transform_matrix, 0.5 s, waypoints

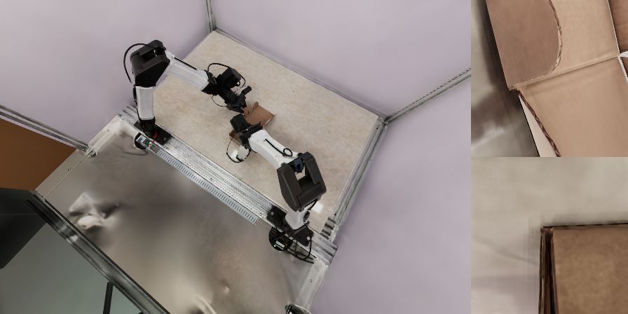R 229 -61 43, 40 1 -92, 4 100 3, 8. L 342 55 50, 15 -75 -65, -2 -66 75, 0. Camera -81 -171 819, 24 17 -96, 57 -82 0
right matrix: -0.915 0.043 0.401 0.229 0.052 0.999 0.012 -0.061 -0.400 0.032 -0.916 0.043; gripper: 0.008
left matrix: 0.988 -0.023 0.154 0.342 0.101 -0.657 -0.747 0.055 0.119 0.753 -0.647 0.050; gripper: 0.000

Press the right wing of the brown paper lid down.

right matrix: -0.915 0.043 0.402 0.229 0.053 0.999 0.013 -0.061 -0.401 0.033 -0.916 0.043; gripper: 0.003
left matrix: 0.985 -0.008 0.170 0.348 0.124 -0.652 -0.748 0.052 0.116 0.758 -0.641 0.060
